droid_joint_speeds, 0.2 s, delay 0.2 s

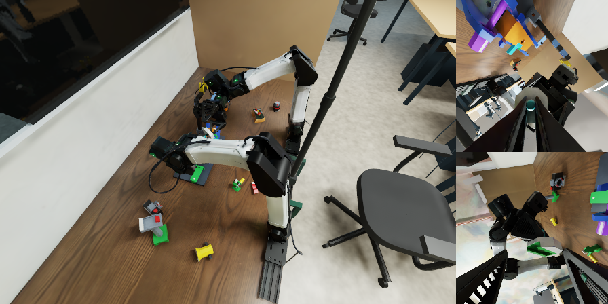R joints 16 97 69 -8 -68 65, 351 16 252, 3 97 -23, -16 -22 -96, 84. L joints -6 105 84 -54 71 -64, 357 56 230, 0 -95 -33, 73 -22 64, 12. Camera 117 508 782, 19 -59 -79, -95 -31 0

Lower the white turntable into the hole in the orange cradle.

[-0.05, 0.00, 0.05, -0.26, -0.07, -0.18, 0.12, -0.02, 0.01, 0.03, -0.03, -0.01, 0.01, 1.00]
